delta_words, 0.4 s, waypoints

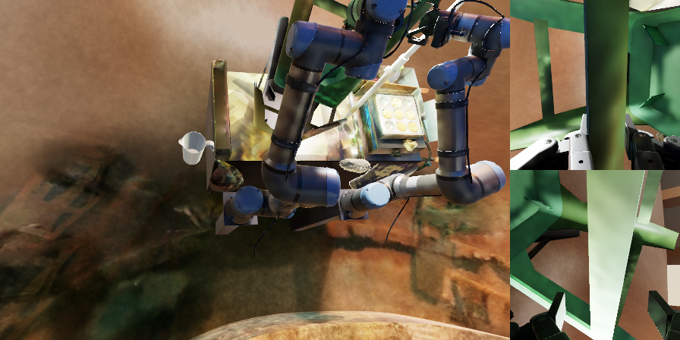R 650 674 792, -66 51 55, -27 -84 47, 75. L 421 624 702, 21 74 64, -23 67 -70, 30. Camera 2297, 20 93 30, 98 -21 0

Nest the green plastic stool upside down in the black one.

R left 23 down 18 away 18 close 11 L tipaway 0 close 30
